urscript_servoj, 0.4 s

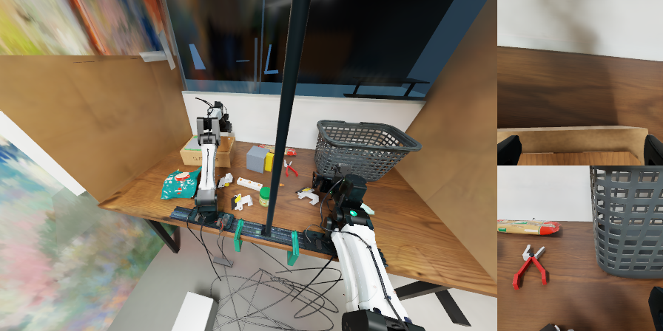R joints -2 2 3 -11 -6 2, 238 -237 184, 99 6 -16, 6 -100 -2, 110. L joints 15 142 138 -47 8 6, 615 392 162, 64 4 -77, 8 -100 1, 86. Camera -296 9 621, 76 17 -63, 22 -98 0
servoj([-0.0295, 0.0283, 0.0592, -0.1899, -0.0961, 0.0356]) # right
rq_move(0) # right
servoj([0.2620, 2.4853, 2.4093, -0.8138, 0.1351, 0.1108]) # left
rq_move(56) # left

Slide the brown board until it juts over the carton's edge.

servoj([0.2811, 2.5072, 2.4441, -0.8211, 0.1067, 0.0886]) # left
rq_move(57) # left
